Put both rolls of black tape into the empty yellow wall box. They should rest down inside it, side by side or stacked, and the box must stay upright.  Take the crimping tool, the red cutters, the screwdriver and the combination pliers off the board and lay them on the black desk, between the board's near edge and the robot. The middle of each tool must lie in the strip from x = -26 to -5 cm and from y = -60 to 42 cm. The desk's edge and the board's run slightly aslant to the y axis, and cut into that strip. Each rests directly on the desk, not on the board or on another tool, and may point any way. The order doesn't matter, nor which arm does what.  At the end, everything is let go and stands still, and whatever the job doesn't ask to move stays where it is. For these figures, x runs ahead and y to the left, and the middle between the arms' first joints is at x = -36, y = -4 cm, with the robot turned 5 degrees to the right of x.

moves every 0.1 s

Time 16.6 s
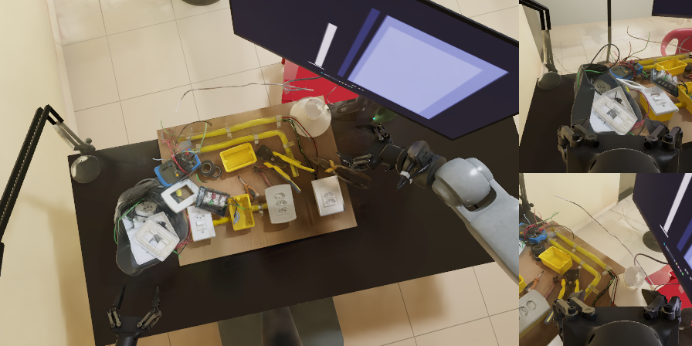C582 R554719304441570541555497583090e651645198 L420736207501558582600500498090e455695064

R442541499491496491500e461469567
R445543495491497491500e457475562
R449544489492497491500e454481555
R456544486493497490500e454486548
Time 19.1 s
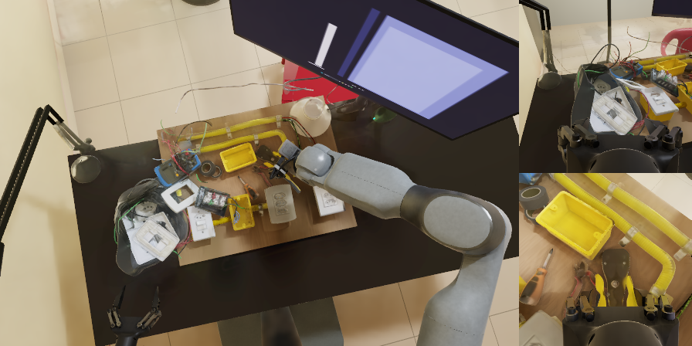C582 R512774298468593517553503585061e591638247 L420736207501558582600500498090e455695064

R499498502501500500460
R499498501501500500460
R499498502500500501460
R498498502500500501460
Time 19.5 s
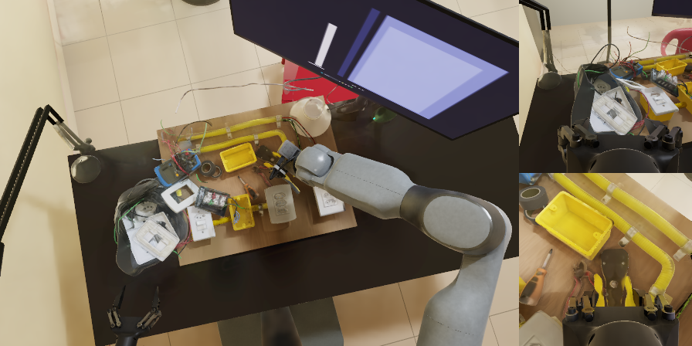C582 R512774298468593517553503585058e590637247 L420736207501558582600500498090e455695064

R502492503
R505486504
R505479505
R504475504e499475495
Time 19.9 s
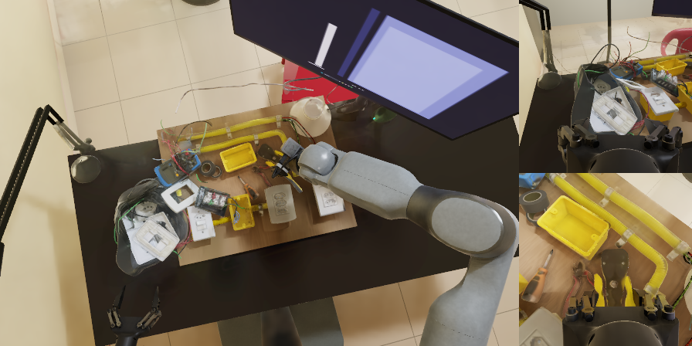C582 R514769299468593517553503585058e592634246 L420736207501558582600500498090e455695064

R501471503e496470494
R499467503
R497478503
R498490502
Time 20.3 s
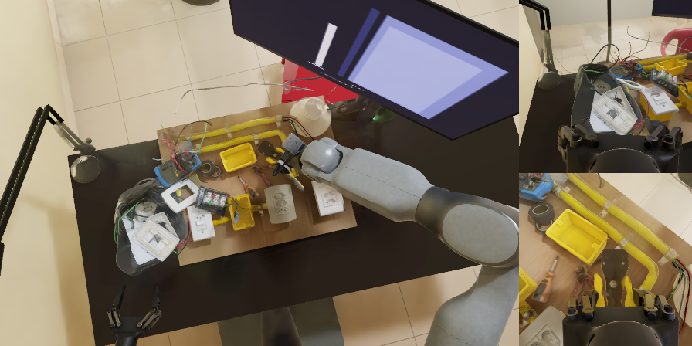C582 R513760299468593517553502585058e592626244 L420736207501558582600500498090e455695064

hold
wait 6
R502494491500497500490
R505489481500494501490
R510485465500490501490
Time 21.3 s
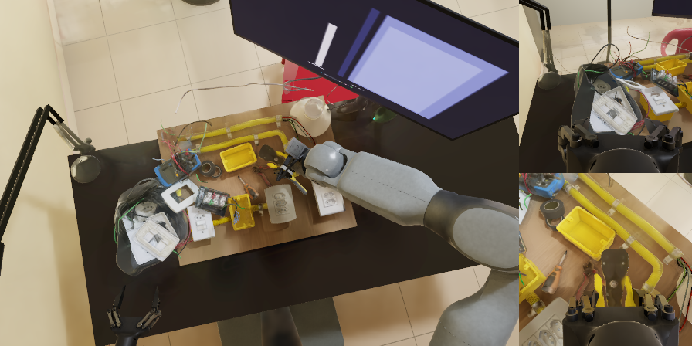C582 R515757294466593515548503588058e595622242 L420736207501558582600500498090e455695064

R515483455501487502490e521471482
R517486444500485502490e524471479
R520490441500484501490
R519495438500484502490
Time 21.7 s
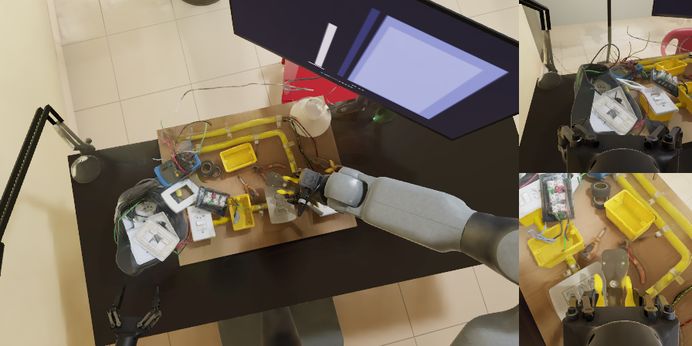C582 R520753275462592509530503595058e604614236 L420736207501558582600500498090e455695064

R519498437500484503490
R519500436499485503490
R519500437499485503490
R518499437499485502490
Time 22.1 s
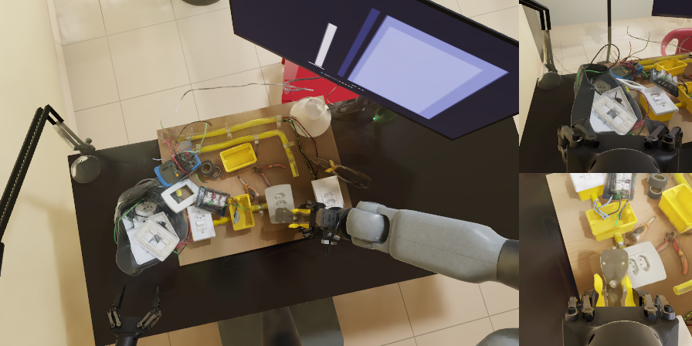C582 R528752250458591500507503600058e615611228 L420736207501558582600500498090e455695064

R518499436499485502490
R517501436499484503490
R518504436499483503490
R518514438499483502490
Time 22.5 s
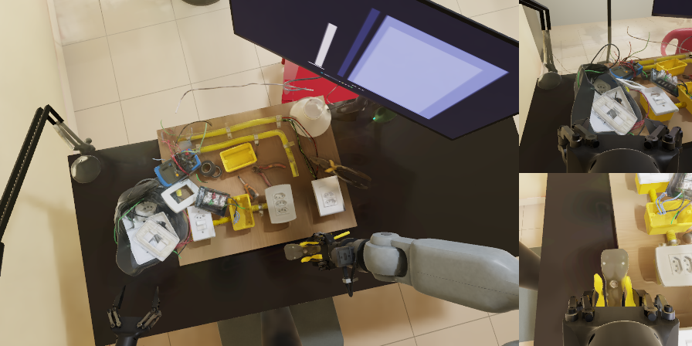C582 R536753222457589489479502598058e623610222 L420736207501558582600500498090e455695064

R517523440499483502490e510518503
R514538450499484502490e504534517
R510548458498486502490
R508545470497489501490
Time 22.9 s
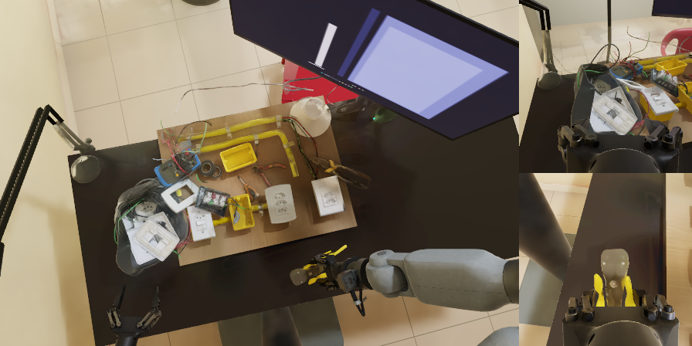C582 R541768206458588480458500591058e623621227 L420736207501558582600500498090e455695064

R506537476497491501490
R503526485499495501490
R502520490
R500511493499499500515
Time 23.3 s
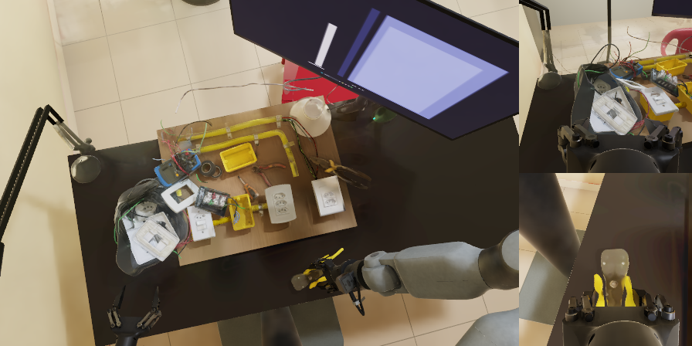C582 R543777201458588477453501588058e620630233 L420736207501558582600500498090e455695064

R500504496499499500515
R499500496499499500513e503503499
R501501497e503503499
R501501498
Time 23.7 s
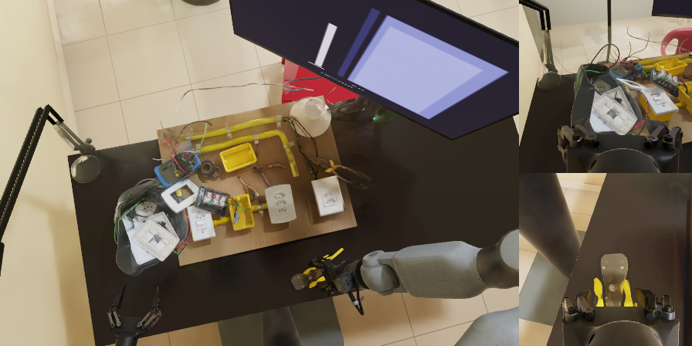C582 R542777201458588476452501588071e620631233 L420736207501558582600500498090e455695064

R502502497
R501501498
hold
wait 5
R501489500
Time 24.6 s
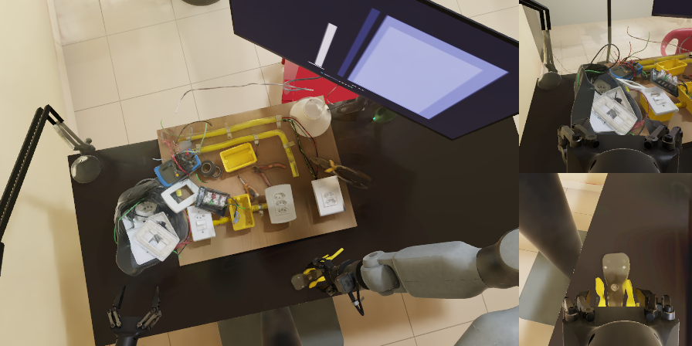C582 R543777200458588476452502588071e620629232 L420736207501558582600500498090e455695064

R500478500
R499464512501505497475
R500455524501509495475
R499455541502512494481e514461470
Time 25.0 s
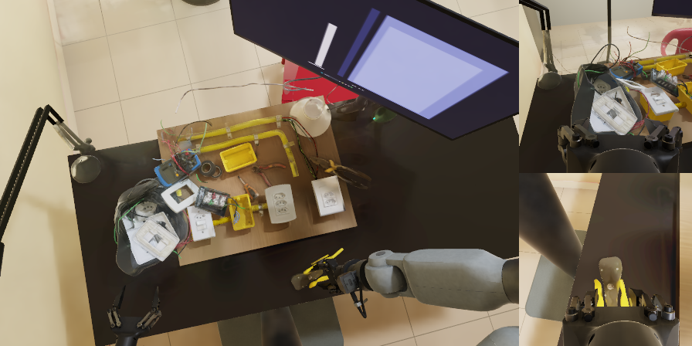C582 R544764205463590478460506591049e623618226 L420736207501558582600500498090e455695064

R501461553502513492495e510468474
R500473563503515491500
R501484569503516490500
R503493568502516490500
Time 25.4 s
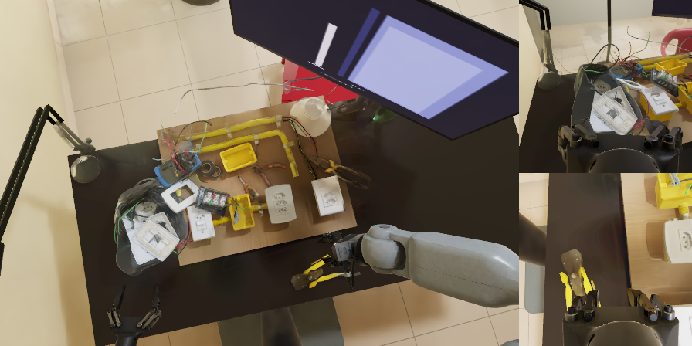C582 R545756228472595486483509598047e622610222 L420736207501558582600500498090e455695064

R503497568502514491500
R504500566501514490500
R505500566501514490500e457491522
R504500566502514490500e450490522
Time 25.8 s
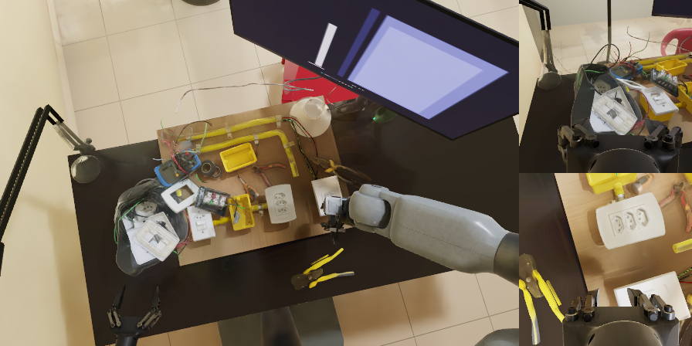C582 R547756251481598491503510599047e612608228 L420736207501558582600500498090e455695064

R506500567502513489500
R505502565501514489500
R504503566501515489500e442505522
R503506562501514490500e438508521
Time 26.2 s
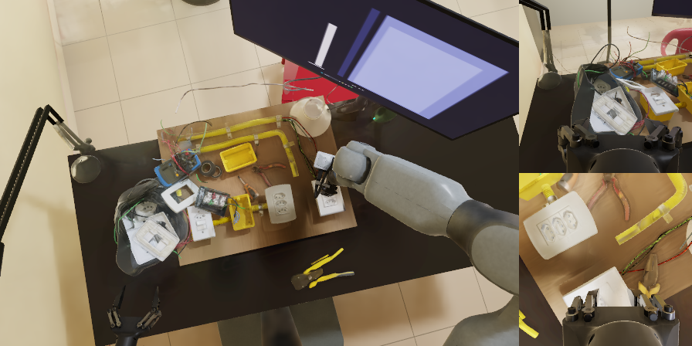C582 R549757280495600494529507595047e591609238 L420736207501558582600500498090e455695064

R506507560502511490500
R505509546501508492500
R502510534501507494500e460517511
R500507517500504497500e471507505
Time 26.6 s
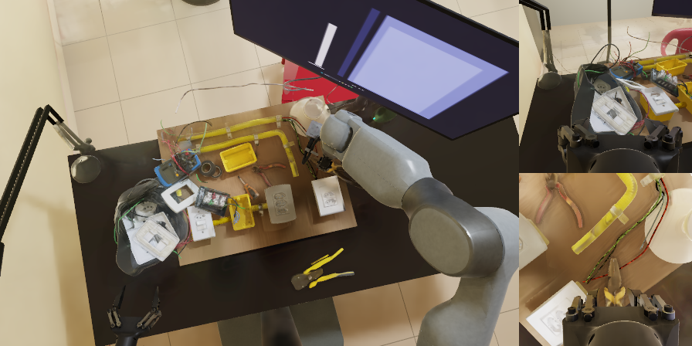C582 R551760296503600495541504591047e576615243 L420736207501558582600500498090e455695064

R501502508
hold
hold
hold
hold
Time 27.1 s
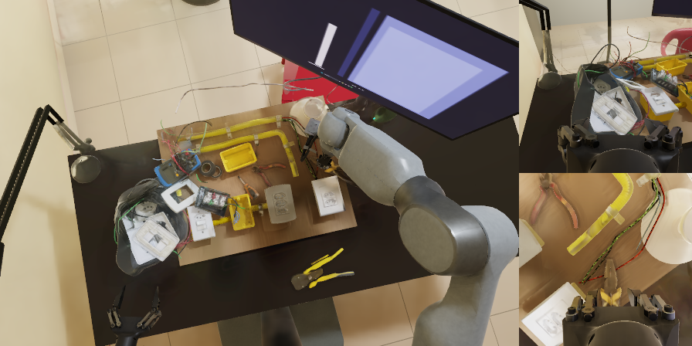C582 R551760297504600495541503591047e574615243 L420736207501558582600500498090e455695064

R509500496500498504516
R520500492500496508516
R535499487500496512511
R541499486500496514500e548489488
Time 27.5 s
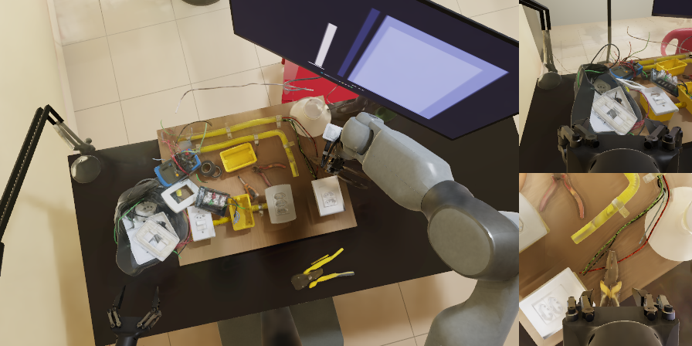C582 R558760294492600495533507594062e584613241 L420736207501558582600500498090e455695064

R542501485499497515500e551496487
R541503485499497514500
R525514490500499509500
R512524493500501503500
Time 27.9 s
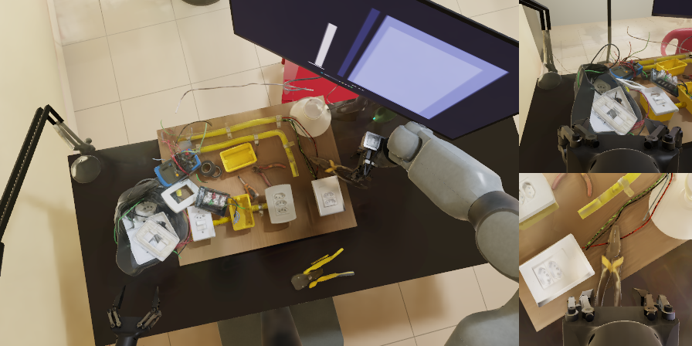C582 R571763290477597494527512595062e600615238 L420736207501558582600500498090e455695064

R499529495e508523507
R496529497e505524508
R495525498
R496521498
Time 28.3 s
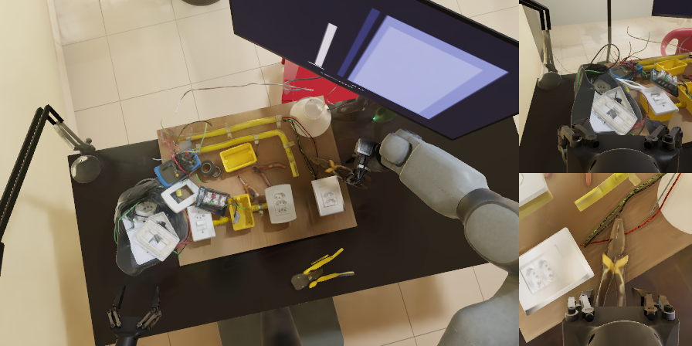C582 R570772289477597494527512595062e600622240 L420736207501558582600500498090e455695064

R497511500500500501460
R498504500500500500460
R499500501500500500460
R499499501500500500460
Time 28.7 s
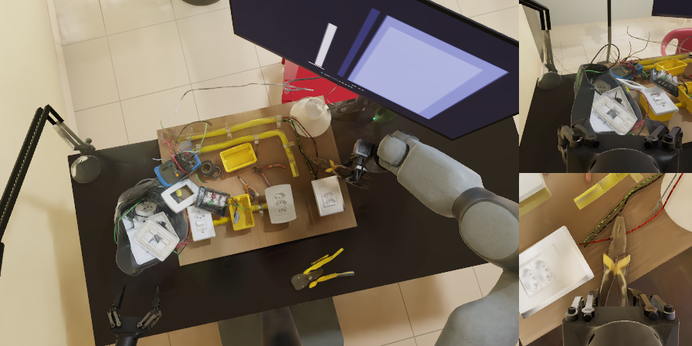C582 R569775288477597494527513595044e600624241 L420736207501558582600500498090e455695064

R499499502501500500460
R499499502501500500460
R498493504
R497487507
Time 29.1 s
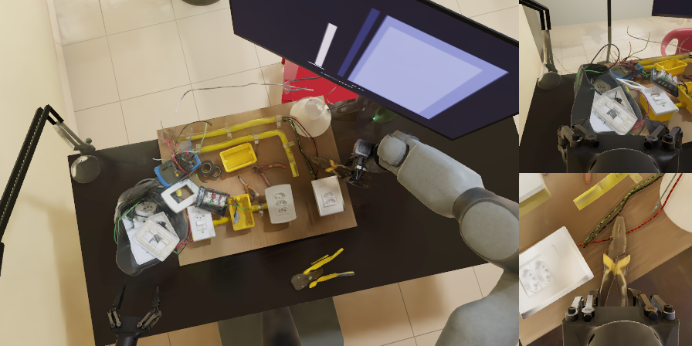C582 R569774289477597494527512595044e600623241 L420736207501558582600500498090e455695064

R497479507
R498475506
R499471503
R499469501
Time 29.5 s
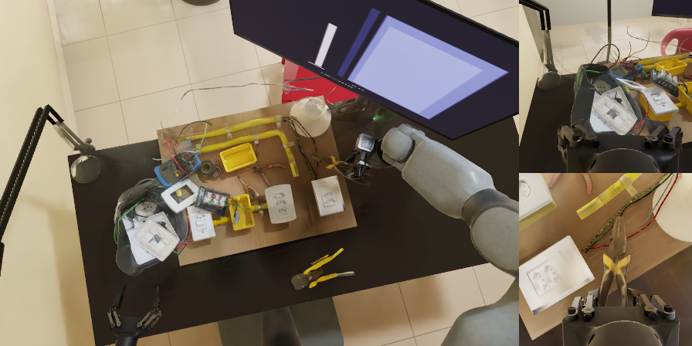C582 R568766290477597494527512595044e600618239 L420736207501558582600500498090e455695064

R499479502
R500491502
hold
hold
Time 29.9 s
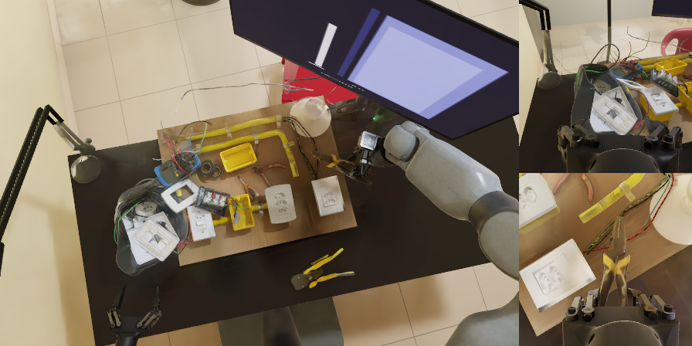C582 R568762290477597494527512596044e601615237 L420736207501558582600500498090e455695064

hold
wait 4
R503494495500495500490
R506489489500491500490
R511483482500485500490
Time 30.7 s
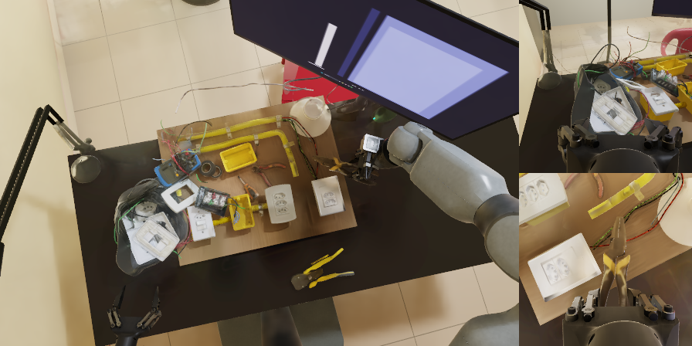C582 R570759287478597492517512598044e603612235 L420736207501558582600500498090e455695064

R514479476500480501490
R518479470500477501490e523483479
R520481467500475500490e528486477
R519487463500475501490
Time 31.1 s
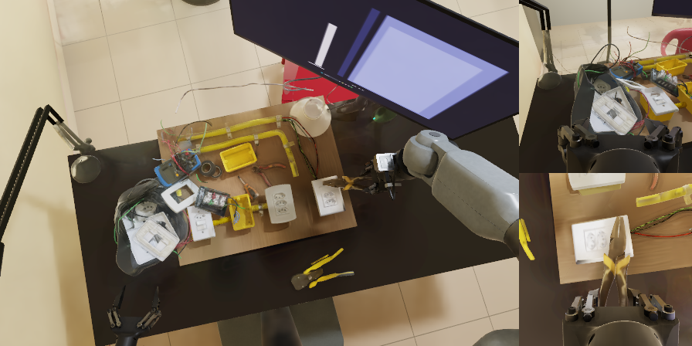C582 R578752275482597485487513598044e609606229 L420736207501558582600500498090e455695064

R519491461500475501490
R521499461500475501490
R521503462500475501490e531503479
R519511465499475500490e534512483
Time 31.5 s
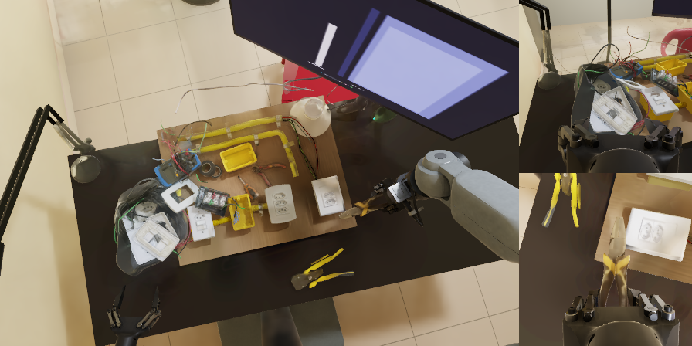C582 R588751260490597480451513586044e616603222 L420736207501558582600500498090e455695064

R513517467499476502490
R509526472500475502490
R511533473499475501490e516524503
R510539475498476500490e516532507
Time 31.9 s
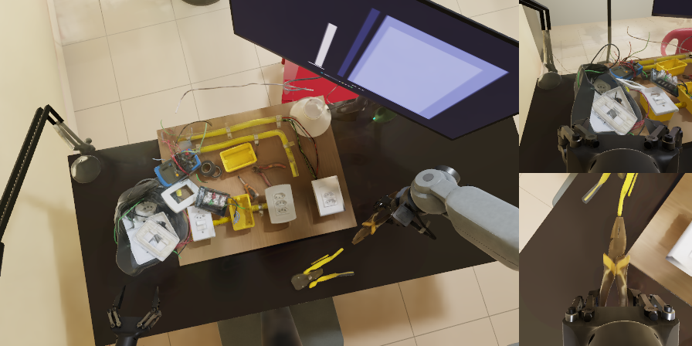C582 R596762248499597477420513559044e624610220 L420736207501558582600500498090e455695064

R506542478498478501490
R502535482498482502490
R503527485498486501490e505522507
R502521492499493500490e507520504
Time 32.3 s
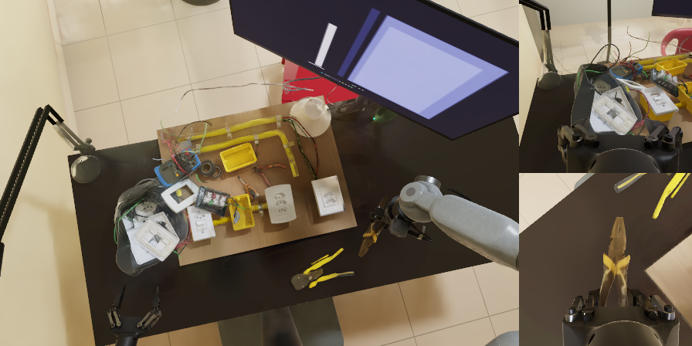C582 R599774242503597476408513538044e626619224 L420736207501558582600500498090e455695064

R499518495
R499511497500500500515
R500505499500500500515
R499501499500500500513
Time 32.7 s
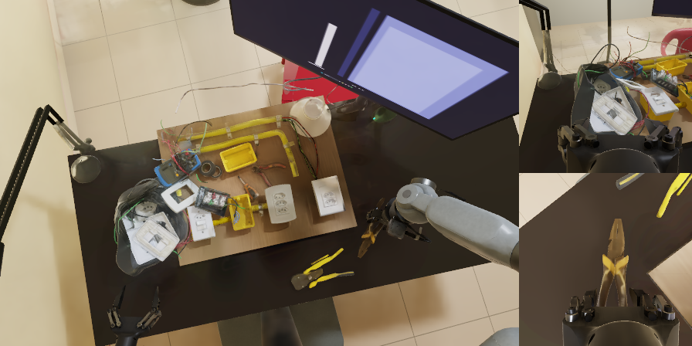C582 R599778242504597476408513538055e627623225 L420736207501558582600500498090e455695064

R499501499500500500505
hold
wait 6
R500489500
R500478500
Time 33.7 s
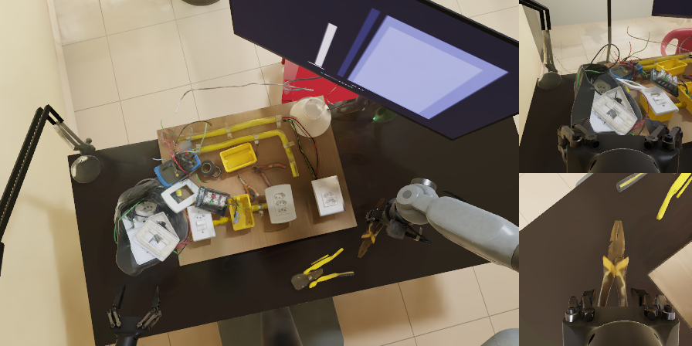C582 R598775241504597476408513537058e627621224 L420736207501558582600500498090e455695064

R491464505500507501493
R482455510501514501493e515481475
R470454519503518501495e510483480
R459456522503520502500
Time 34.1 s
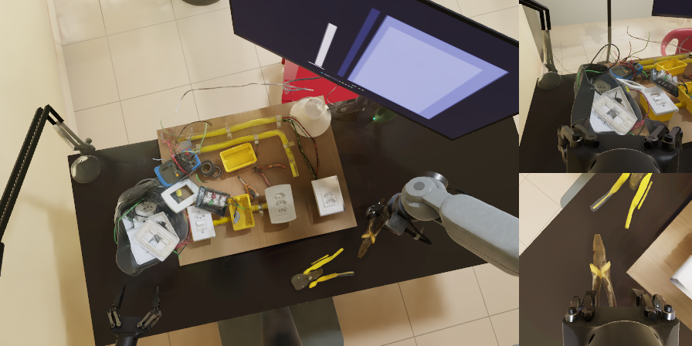C582 R589760245498597476419512557052e630615218 L420736207501558582600500498090e455695064

R453468525503522501500
R449480528503523501500
R446492527502522501500
R446498527501521500500
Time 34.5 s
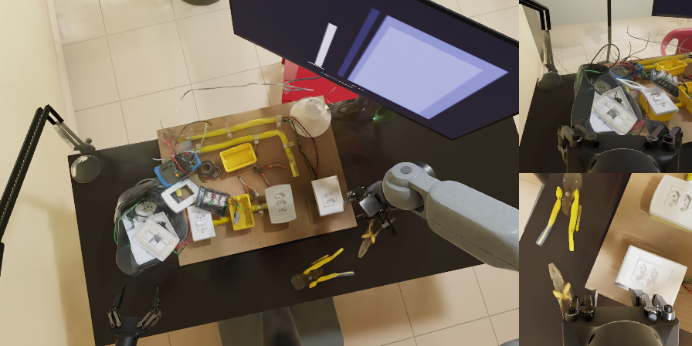C582 R571752254490598481439509579052e625612221 L420736207501558582600500498090e455695064

R444500527501520500500
R444501527502519500500
R443501527502519501500
R443501526501520501500
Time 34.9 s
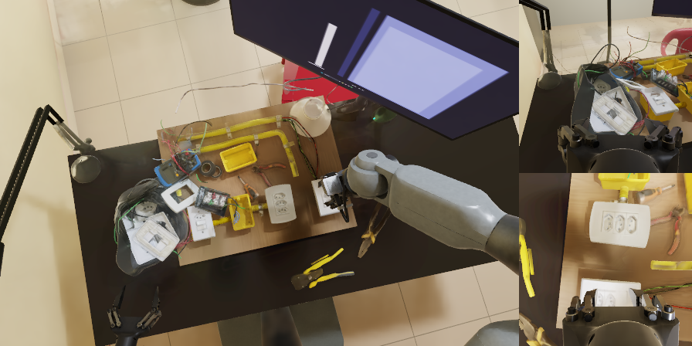C582 R548752266484598487466507594052e613614231 L420736207501558582600500498090e455695064

R443501527501521500500
R442501527501520500500
R441504526502521501500
R442507526502522501500e449507519
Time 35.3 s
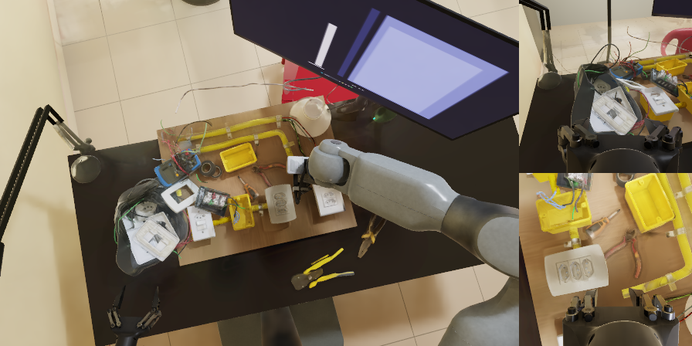C582 R522753279480598496503505600052e597620241 L420736207501558582600500498090e455695064

R446513522501520501500e444506517
R452516524502517499500
R463517517501513499500
R471516511501509500500e463508506
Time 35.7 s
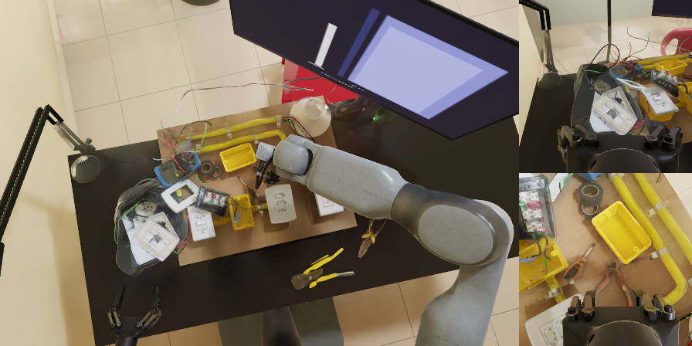C582 R504758288479598502526503596052e581625246 L420736207501558582600500498090e455695064

R485510506500505500500e475499502
R496503503
R500500502
hold
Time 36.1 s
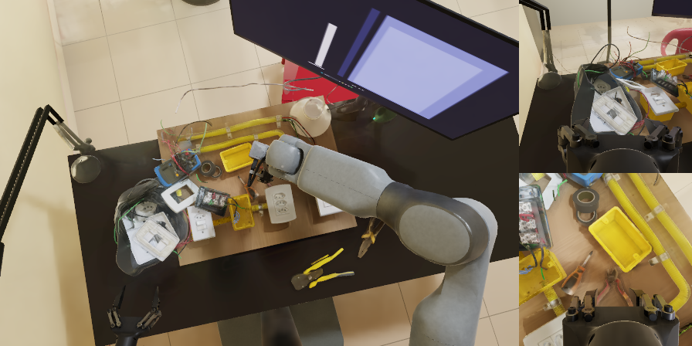C582 R502760289480598503529503596052e575625246 L420736207501558582600500498090e455695064

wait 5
R500507501
R499515502501499500500
R498524502e481506502
R497527502e477508502
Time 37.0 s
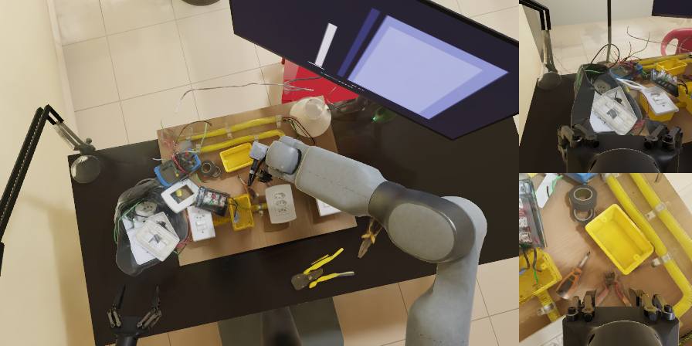C582 R501766290479598504529502596052e572627247 L420736207501558582600500498090e455695064

R499526502
R497524500
R497520500
R497516500
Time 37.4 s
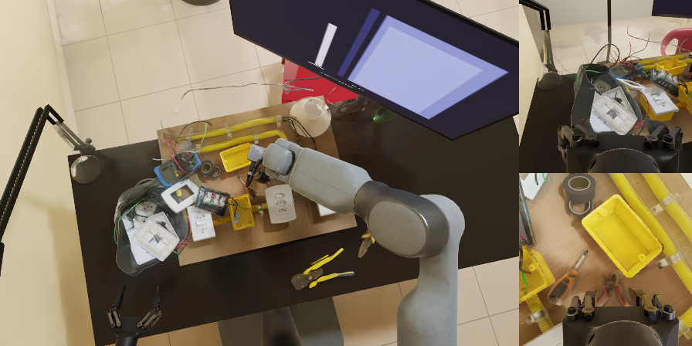C582 R500774290480598503528503596052e567632248 L420736207501558582600500498090e455695064

R498509501500499500460e492503500
R500504500500499500460e494499499
R500501501501500500460
R500499501501500500469
